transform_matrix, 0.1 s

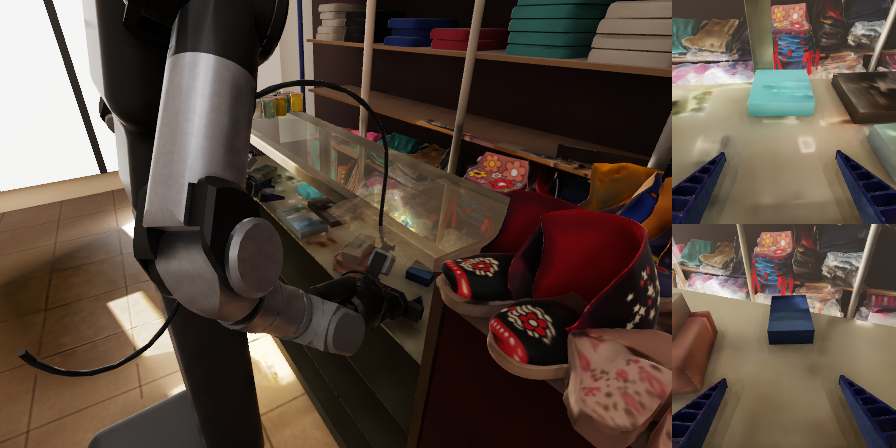R 316 -227 30, 90 33 -29, 34 -94 -1, 102. L 332 397 33, 95 -12 -29, -13 -99 0, 102. Camera -163 -675 553, 50 72 -49, 82 -57 0
right matrix: 0.278 0.341 0.898 0.316 0.094 -0.940 0.328 -0.227 0.956 -0.007 -0.293 0.030; gripper: 0.102
left matrix: 0.291 -0.129 0.948 0.332 -0.036 -0.992 -0.124 0.397 0.956 0.002 -0.294 0.033; gripper: 0.102

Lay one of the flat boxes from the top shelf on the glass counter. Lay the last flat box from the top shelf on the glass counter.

right matrix: 0.277 0.340 0.899 0.323 0.094 -0.941 0.326 -0.230 0.956 -0.006 -0.293 0.030; gripper: 0.103
left matrix: 0.292 -0.130 0.948 0.341 -0.036 -0.991 -0.125 0.395 0.956 0.003 -0.294 0.033; gripper: 0.103
